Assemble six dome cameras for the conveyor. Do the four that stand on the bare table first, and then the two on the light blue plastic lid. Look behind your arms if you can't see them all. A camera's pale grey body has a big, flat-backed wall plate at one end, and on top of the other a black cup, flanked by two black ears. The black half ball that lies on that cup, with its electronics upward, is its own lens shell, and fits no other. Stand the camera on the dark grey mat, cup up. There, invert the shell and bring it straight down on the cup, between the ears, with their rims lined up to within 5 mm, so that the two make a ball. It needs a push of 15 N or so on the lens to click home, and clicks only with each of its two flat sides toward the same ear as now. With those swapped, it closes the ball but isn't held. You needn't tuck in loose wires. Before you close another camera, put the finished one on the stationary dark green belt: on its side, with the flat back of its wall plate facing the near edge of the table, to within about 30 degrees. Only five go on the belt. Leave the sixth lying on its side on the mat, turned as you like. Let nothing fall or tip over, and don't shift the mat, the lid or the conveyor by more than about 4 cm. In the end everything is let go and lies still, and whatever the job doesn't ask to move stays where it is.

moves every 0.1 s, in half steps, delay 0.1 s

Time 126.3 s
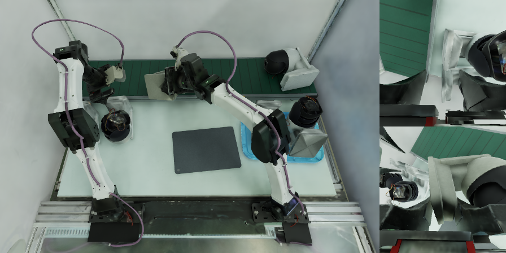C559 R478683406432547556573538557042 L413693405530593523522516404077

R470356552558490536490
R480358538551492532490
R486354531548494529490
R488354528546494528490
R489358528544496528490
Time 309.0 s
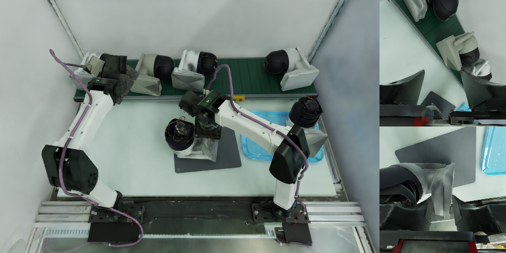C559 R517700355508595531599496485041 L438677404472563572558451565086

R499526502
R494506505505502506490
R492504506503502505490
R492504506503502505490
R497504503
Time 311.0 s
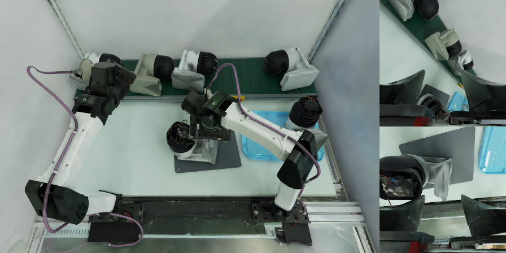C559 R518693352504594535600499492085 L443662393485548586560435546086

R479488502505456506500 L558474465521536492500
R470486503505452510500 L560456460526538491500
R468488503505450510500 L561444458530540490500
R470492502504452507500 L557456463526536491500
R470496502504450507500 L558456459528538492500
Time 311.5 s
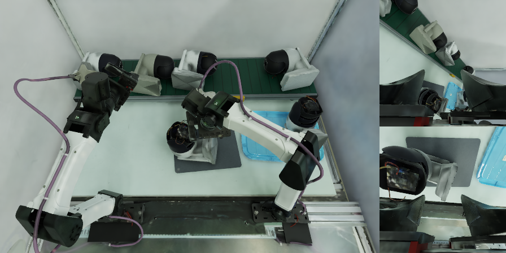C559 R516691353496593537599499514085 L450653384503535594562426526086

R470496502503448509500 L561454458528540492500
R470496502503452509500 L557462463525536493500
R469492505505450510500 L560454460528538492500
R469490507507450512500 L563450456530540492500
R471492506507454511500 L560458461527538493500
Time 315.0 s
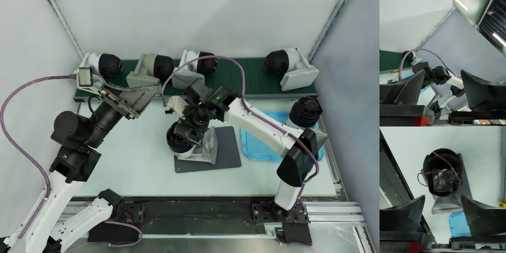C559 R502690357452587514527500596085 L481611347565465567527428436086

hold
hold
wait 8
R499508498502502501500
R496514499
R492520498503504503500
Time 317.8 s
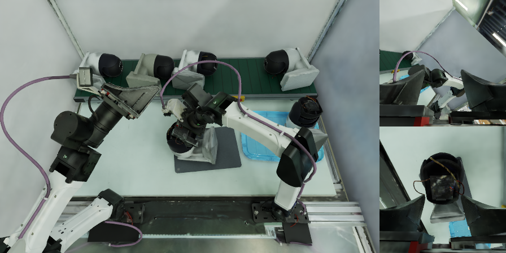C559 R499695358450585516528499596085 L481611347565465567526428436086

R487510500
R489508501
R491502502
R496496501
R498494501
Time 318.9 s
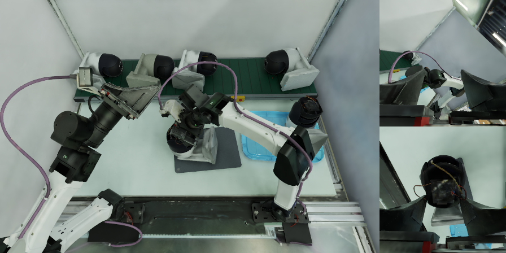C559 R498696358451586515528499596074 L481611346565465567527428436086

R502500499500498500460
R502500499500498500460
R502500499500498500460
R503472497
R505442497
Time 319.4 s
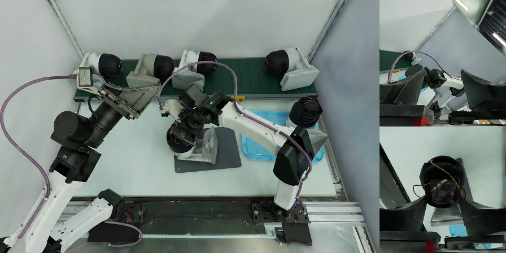C559 R498696358451586515528499596073 L481611346565465567527428436086

R505414497
R507402496
R515424484491506508490
R523448471483510516490
R526474462475516526490
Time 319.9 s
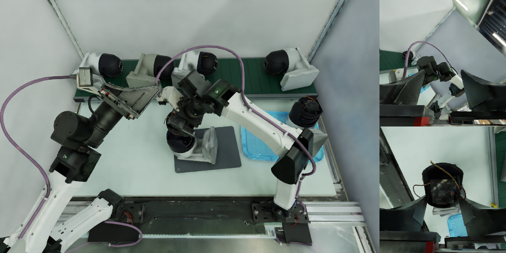C559 R496680359447583518528498596073 L481611346565465567527428436086

R526472456473520540490
R521460456476526551490
R507446462480526561490
R495442469483526564490
R489446474480524565490
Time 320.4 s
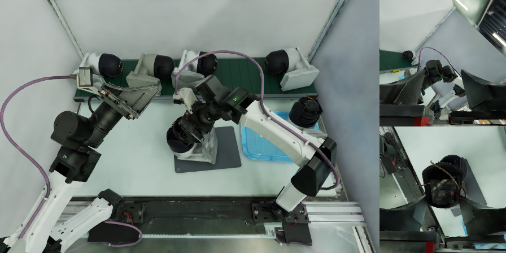C559 R502679351435575513539517591073 L481611346565465567527428436086

R488450478481524563490
R489448480481524563490
R491444483482524566490
R493442483484524566490
R493438488484524566490
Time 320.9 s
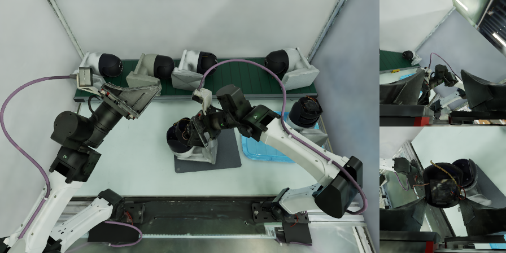C559 R503675345418555518545540580073 L481611346565465567527428436086

R495436490486524567490
R494436492486524567490
R497436495486524567490
R499434498489524566490
R502432501489524566490
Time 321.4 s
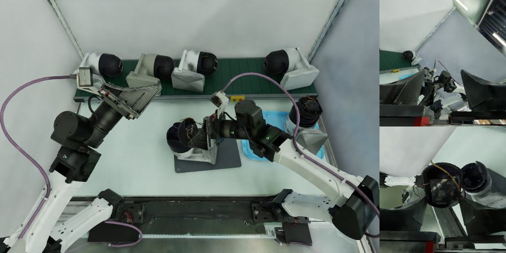C559 R504672341408530527540562567073 L481611346565465567527428436086

R503432505489526566490
R504434507489528566490
R505434510489530566490 L508528500490512505500
R505434506489530566490 L518556501480524513500
R506432508488530567490 L527582500470536516500
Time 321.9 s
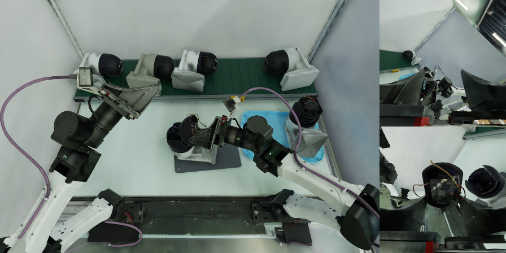C559 R504668341408506538528579554073 L481612347566466567526427437086

R509430511490532568490 L536598498465544521500
R512430514488534567490 L543608494460550521500
R516432517488534567490 L545608490460552521500
R517436520486534569490 L543606488460554521500
R518446524484534568490 L538602484461552520500
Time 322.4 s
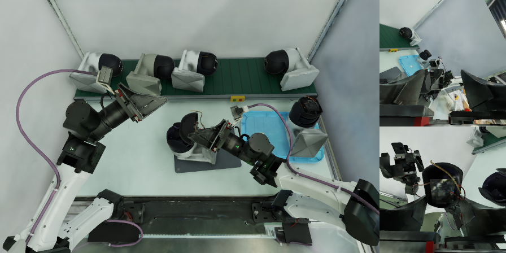C559 R502662340416484552509590543073 L485628348582487556523418447086

R520450523482534566490 L534596483463550518500
R525448520485530562490 L529588481466546515500
R532448518490528555490 L523570480473540513500
R535456515494522542490 L524552482481532509500
R533468510497516530490 L525540487487526509500
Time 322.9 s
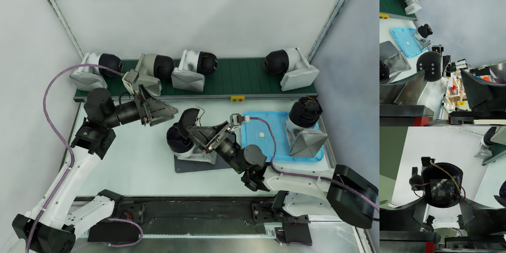C559 R501658343431469566490593534073 L491645348593506536520409463086

R527478506500510521490 L525526487494520507500
R520488502500506515490 L524522490498518506500
R515496498499502510490 L522516488499516504500
R513500498500502508490 L520510489501516502500
R511500497 L520508489501514502500
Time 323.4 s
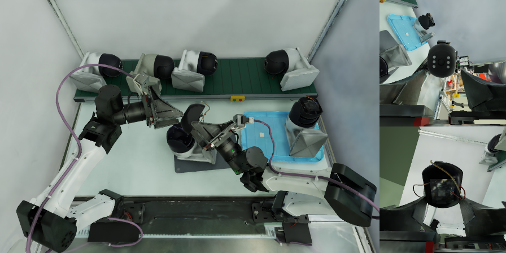C559 R504654344438463569484593534073 L494650349595512529521407469086

R507498498 L521508492501514502500
R502496499 L519504491504514501500
L513498491506512502500
L509494490506510500500
R498506499 L507490490509510498500
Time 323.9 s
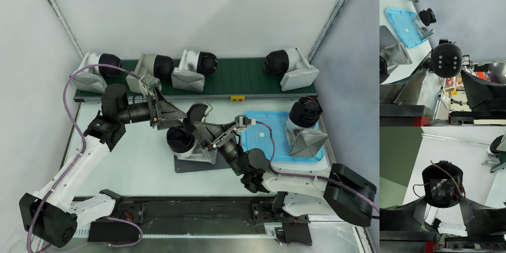C559 R505654344440461570481592535073 L497653349596514526522407471086

R498506499 L506488487509510498500
R498506499 L505488489509510498500
R498504499 L506488487509510498500
L505488489507508498500
L504488493506506500500
L502490499
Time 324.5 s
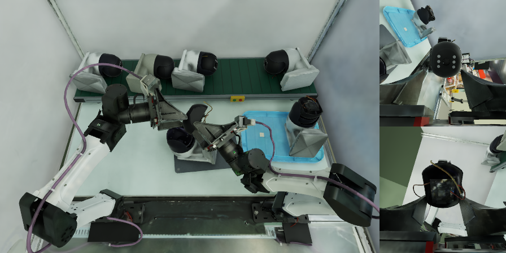C559 R505654344440461570481592535073 L497653348596514523521407469086

L502492501
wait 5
L499504502
L499504502
hold
hold
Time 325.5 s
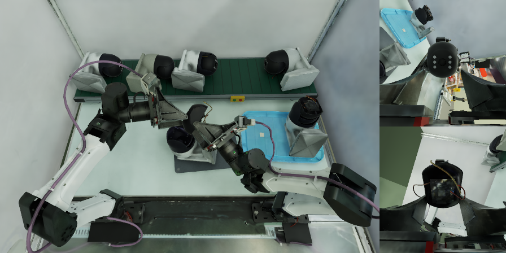C559 R505654344440461570481592534073 L498651347597513522520408466086

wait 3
L499502502501496498500
L501502504502494494500
L501504504504492493500
L501504504505492489500
L499494502507494492500
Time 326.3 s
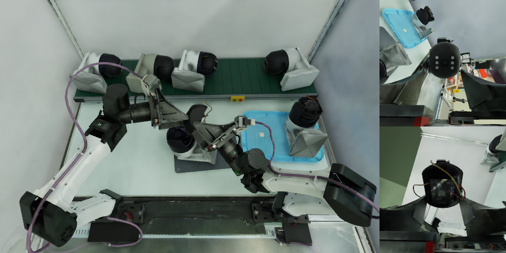C559 R505654344439462570481592534073 L498654348596513523520408467086

L500486500507496492500
L500484500506496493500
L498486499506496495500
L506490500503500497500
L513494500501502498500
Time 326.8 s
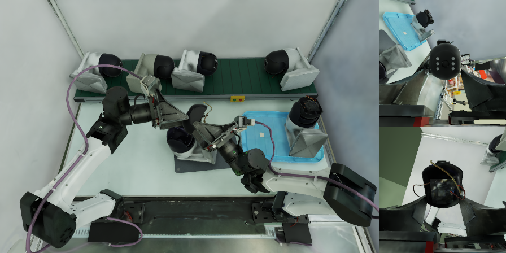C559 R505654344439462570481592534073 L498653349596510525519408465086

L518498501498504499500
L521502506496506501500
L521500513496504501500
L521496513498504499500
L518488510501504498500
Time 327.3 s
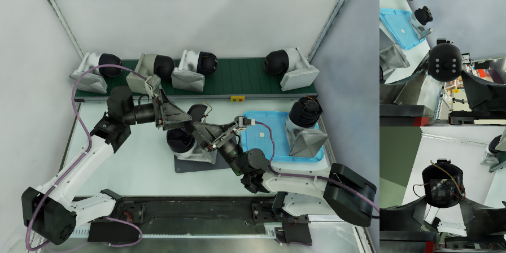C559 R505654344440462570482592534073 L501654348597511522518407467086

L512486508
L506486508
L505486506
L503486505
L503488505
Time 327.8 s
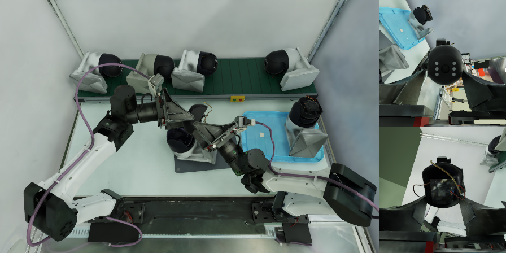C559 R505655344440462570482592534073 L503654349597510521517407467086

L503492503
hold
hold
hold
hold
L498500499499500502460
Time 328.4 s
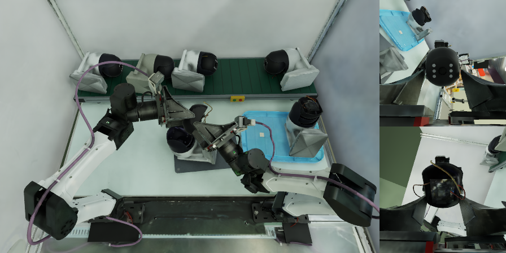C559 R505655344440462570482592534073 L503653349597510521517407466086

L498500499499500502460
L500502500498500501460
L498502499498500501460
L498502499498500499460
L498502499498500499460
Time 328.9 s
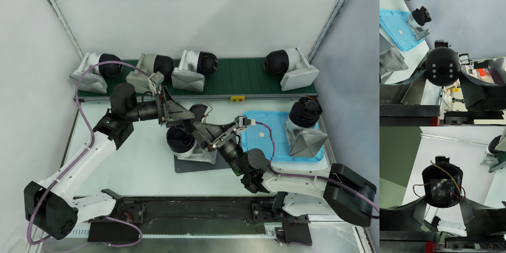C559 R505654344440462570481592534073 L503653349597510521517407466073

R500498500500498500514
R500498500500498500514
R500498500500498500513
hold
hold
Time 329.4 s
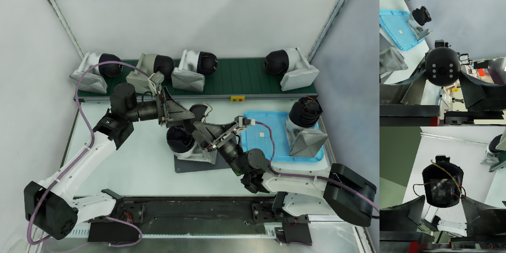C559 R505654344439462570481592534085 L503653349597510521517407466073

hold
hold
R515510484501500496500
R526518470504500493500
R535528460505500491500
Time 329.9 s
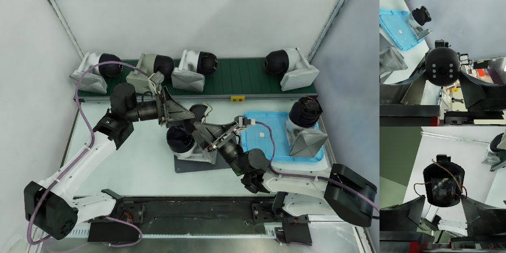C559 R506654343439461569480592534085 L503653349597510521517407467073

R530536461503500489500
R520534468504500487500
R508542481512500472500
R499550489519498458500
R490554493527496445500
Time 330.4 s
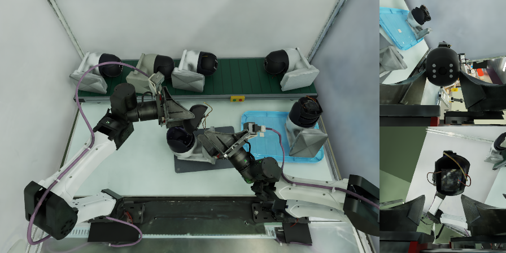C559 R512654336437458565480590539085 L503653349597510521516407468073

R487556496530494440500
R478556496532490436500
R475556494532488434500
R475546493534486437500
R478536489537486440500
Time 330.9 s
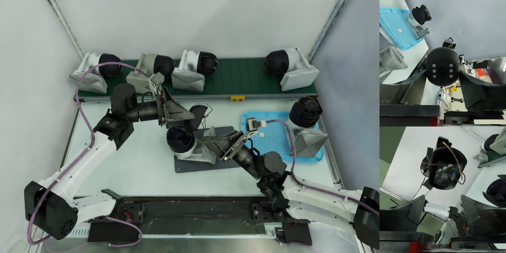C559 R511659335424468556504584553085 L503653349597510520516407468073

R484530491526490454500
R487526494518494468500
R492522498508498480500
R494516505506500487500
R498506506504502493500
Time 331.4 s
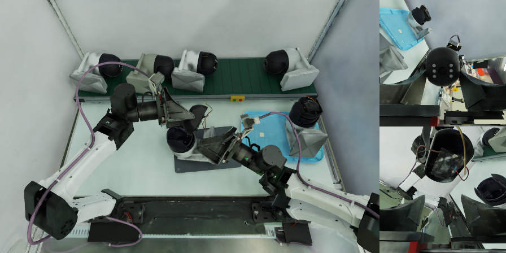C559 R509663333415478547516576564085 L503653349597510521516407467073

R498500508506504495500
R500498508503504497500
R500496508
R500498506
R499502504
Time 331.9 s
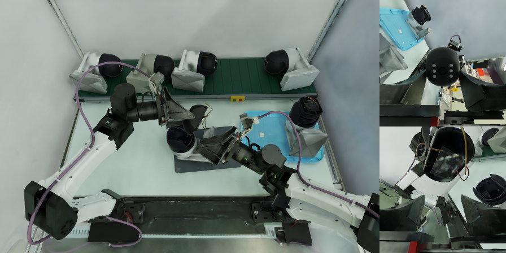C559 R509663333414479547518573565085 L503653349597510521516407467073

R499504504
hold
hold
hold
hold
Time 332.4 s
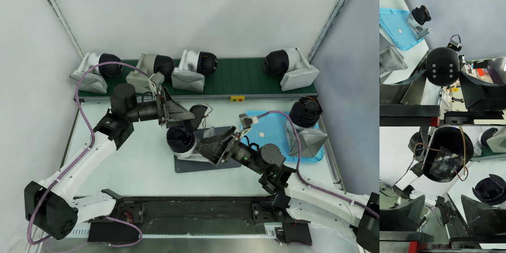C559 R509664333414480547519574565085 L503653349597510521516407467073

R499506498510498488500
R497514495518494474500
R497520491528490462500
R496526486533486453500
R494536477534482450500
R495544475534482448500
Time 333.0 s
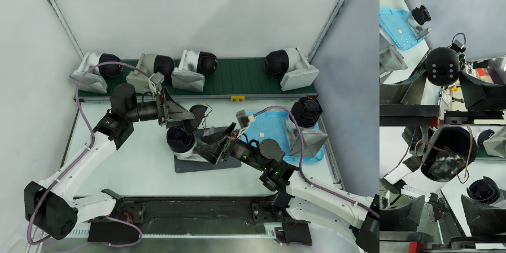C559 R508665334411488544528562573085 L503653349597510521516407467073

R497550474535482446500
R497554474535482446500
R497554474535480446500
R494558471535478446500
R494564471533478445500
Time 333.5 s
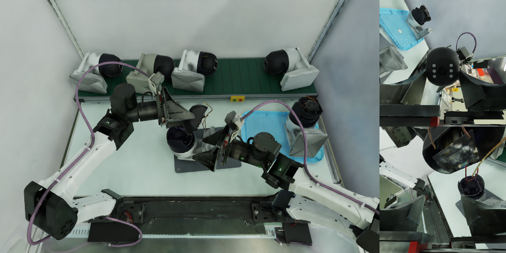C559 R508670332407507537537536586085 L503653349597510521516407467073

R496568472533480445500
R498568472533482445500
R501566475535484446500
R502570480535486446500
R503572484537488446500
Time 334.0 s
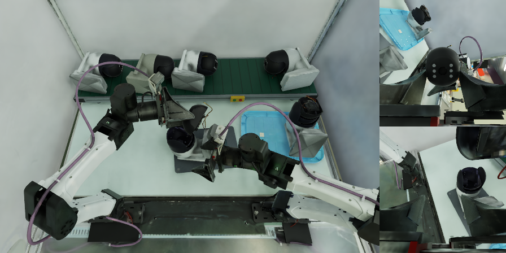C559 R506680327409530529532508594085 L503653349597510521516407467073

R504578487536488448500
R504578487536490448500
R506578487538490451500
R504576487538490451500
R503574489538490451500
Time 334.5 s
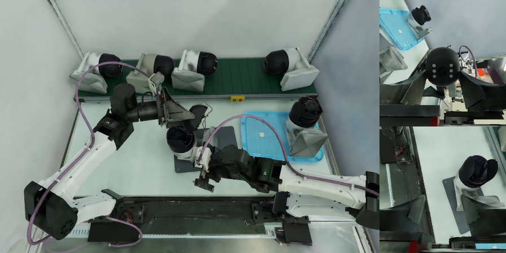C559 R505694322419551528521480596085 L503653349597510521516407467073

R505576491538490451500
R505574491538492451500 L490508497510508507490
R505570491539492453500 L479514494521516515490
R505544497530494469500 L481524492530524524490
R507520504520498483500 L486526492536532527490
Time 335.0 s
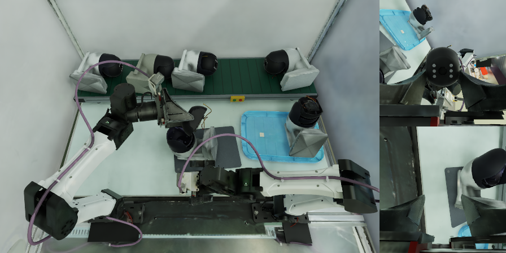C559 R504709318434568533502457590085 L502654349597512520519410462073

R507498511512502495500 L497530491538536528490
R505494506507502498500 L500542487536540532490
R503496503 L498546487536540532490
R504496501 L496540484536542532490
L493538483537542530490
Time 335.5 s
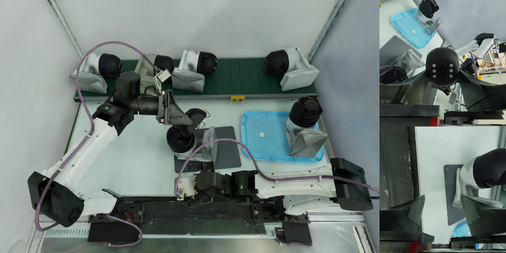C559 R505711319438569537499452588085 L501659351596526510526426438073

L494536479534542531490
L493534475534544531490
R499498496 L492534477534542531490
R499496498 L489536482534540531490
L486538485534538533490
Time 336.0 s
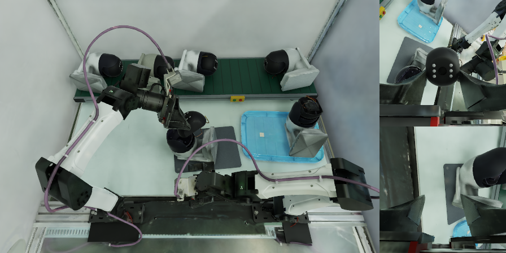C559 R505711319438569538499451587085 L500663352591541499522450416073

L486538490533538535490
L485538493533538535490
L483540495533538535490
L480544498533536535490
L479546502534536533490
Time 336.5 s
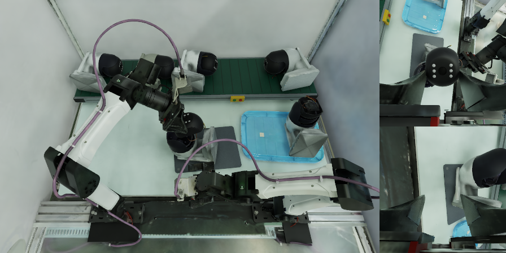C559 R505710319438569538499451587085 L498668354581558495512476404073

L482546505534536533490
L482546511534538533490
L483548516534538533490
L483546516532536533490
L483542514527532529490
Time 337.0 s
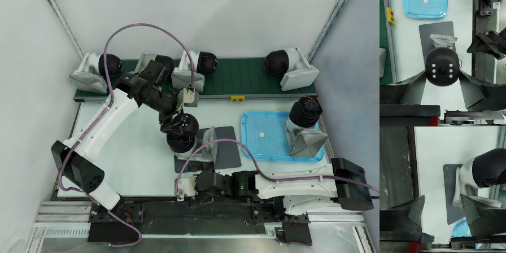C559 R505710319438569538499451587085 L495676358568573497495501400073

L485536508522528525490
L489528501513520520490
L490528497507518517490
L493530496506516516490
L493532496506516516490
